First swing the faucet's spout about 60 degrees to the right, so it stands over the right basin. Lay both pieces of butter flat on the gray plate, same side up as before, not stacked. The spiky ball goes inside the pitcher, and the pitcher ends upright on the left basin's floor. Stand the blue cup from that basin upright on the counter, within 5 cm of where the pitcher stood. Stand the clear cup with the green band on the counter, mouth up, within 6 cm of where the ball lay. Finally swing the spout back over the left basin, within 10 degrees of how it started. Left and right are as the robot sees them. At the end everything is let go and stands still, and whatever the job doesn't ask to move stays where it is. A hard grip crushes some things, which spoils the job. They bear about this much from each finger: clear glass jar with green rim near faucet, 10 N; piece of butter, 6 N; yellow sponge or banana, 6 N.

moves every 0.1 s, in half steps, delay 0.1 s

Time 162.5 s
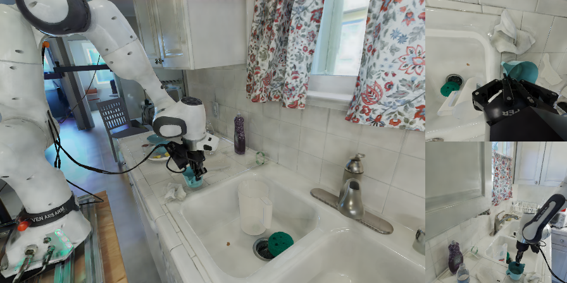C523 R476623438494598520451480585004e413471390

R498514500
R502516500
R504512500
R506516500
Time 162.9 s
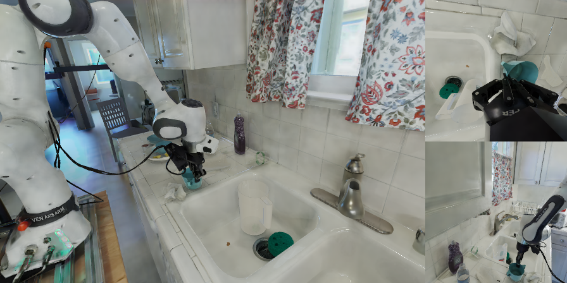C523 R475624438493598519451480585004e414472390

R506518502
R500500500500500500496
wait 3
R500500500500500500528
R500500500500500500528
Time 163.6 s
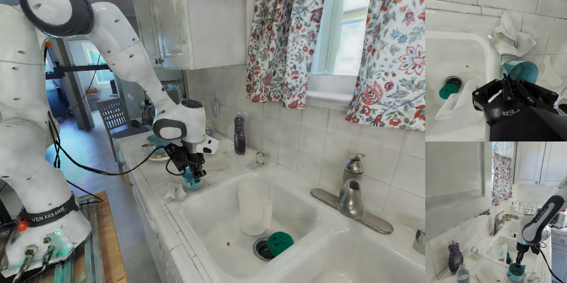C523 R475624438493598520451480585006e414472390

R500500500500500500526
R500500500500500500516
R500500500500500500506
hold
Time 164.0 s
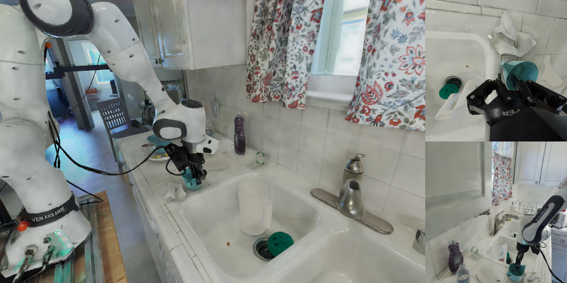C523 R475624438493598520451480585033e414472390

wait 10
R502472494
R503444488
R532422502501502492540
R557406518503504484540
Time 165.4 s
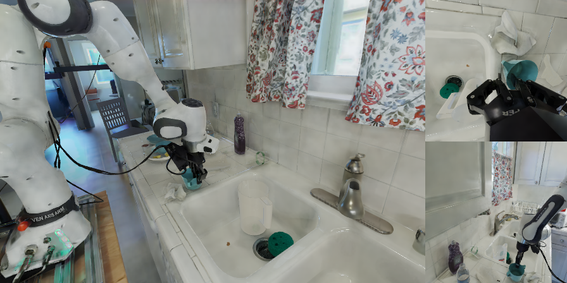C523 R477621437495598520451480585034e413471389

R570422535504506478540
R573448547504508476540
R574474553504508474534
R559492546503508480525
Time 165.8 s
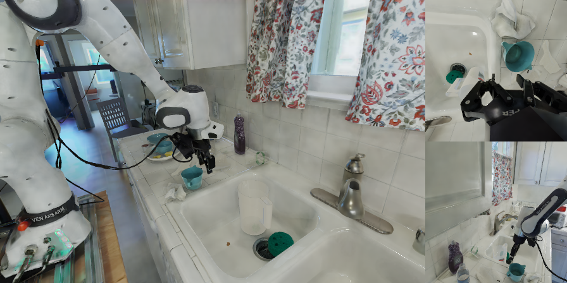C523 R487612442505597522450483585068e410469389

R563504550503508480515
R570508553504508478505
R584508558504510474500
R571508549504508478500
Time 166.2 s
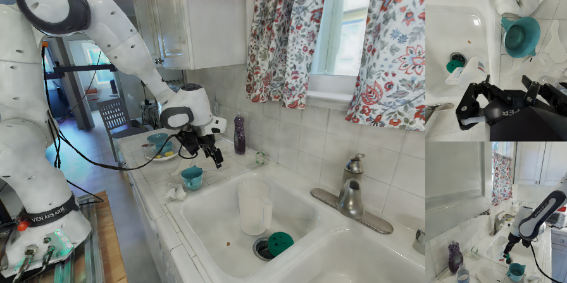C523 R497610449518595524452487587088e414472392

R573508551504508478500
R579506552504508476500
R588502556506510474500
R573504549504508478500
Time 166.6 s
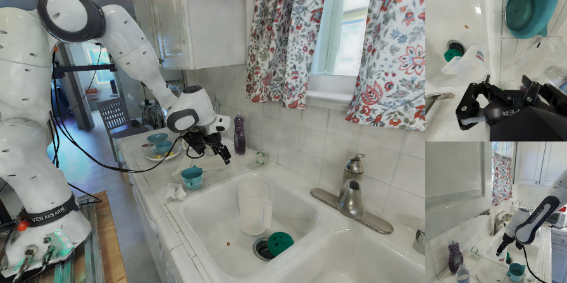C523 R507611456529592525453491588088e418476397

R575504551504508478500
R580504554504508476500
R588502558506508472500
R575502551504506476500
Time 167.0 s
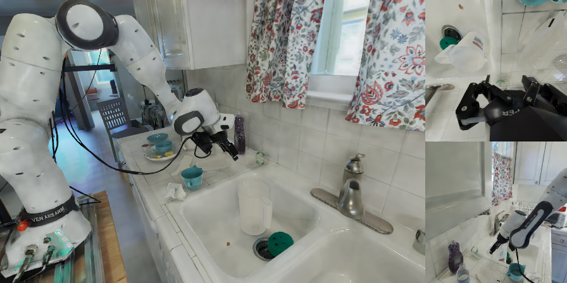C523 R517610463540588526455494589088e421481403

R577504551504506476500
R579502552504508476500
R579500552504508474500
R573500549504508476500
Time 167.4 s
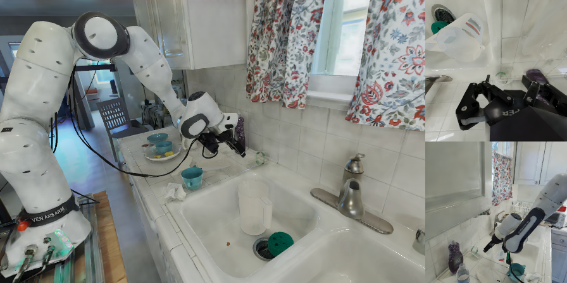C523 R527611470549583527457497590088e424487411

R555502538503506482500
R548500533503506484500
R544496527503506486500
R541492523503506486500
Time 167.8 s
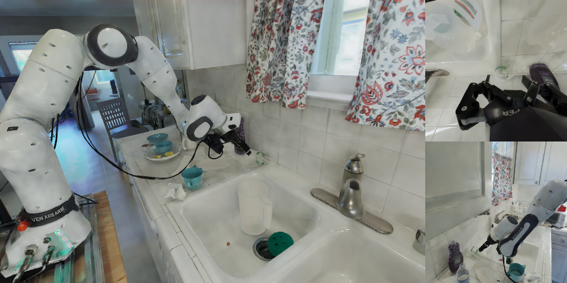C523 R533612474555579526459499591088e425493416

R537492523503504488500
R531494522503504488500
R529494520503504490500
R527494518503504490500
